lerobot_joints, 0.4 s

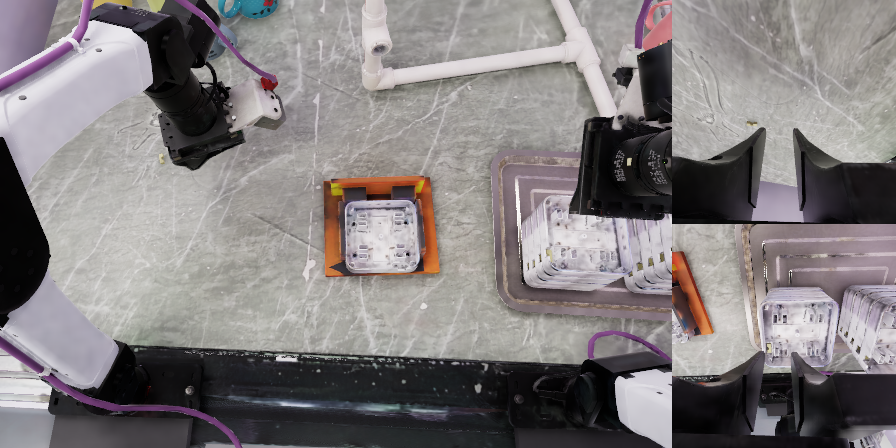R joints 10 67 62 -64 5 12, 219 -275 172, 38 -3 -93, -6 -100 1, 30. L joints -15 106 78 -58 3 56, 329 235 77, 6 -7 -100, -95 -31 -4, 30. Camera -2 7 706, 34 3 -94, 3 -100 -2
{"right_j1.pos": 10.0, "right_j2.pos": 66.7, "right_j3.pos": 61.8, "right_j4.pos": -64.0, "right_j5.pos": 5.5, "right_j6.pos": 12.2, "right_grip.pos": 35, "left_j1.pos": -15.0, "left_j2.pos": 105.7, "left_j3.pos": 77.6, "left_j4.pos": -58.0, "left_j5.pos": 2.9, "left_j6.pos": 56.5, "left_grip.pos": 35}

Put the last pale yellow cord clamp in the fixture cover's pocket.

{"right_j1.pos": 10.0, "right_j2.pos": 66.7, "right_j3.pos": 61.8, "right_j4.pos": -64.0, "right_j5.pos": 5.5, "right_j6.pos": 12.2, "right_grip.pos": 35, "left_j1.pos": -5.7, "left_j2.pos": 116.2, "left_j3.pos": 82.7, "left_j4.pos": -57.9, "left_j5.pos": -2.5, "left_j6.pos": 66.2, "left_grip.pos": 36}
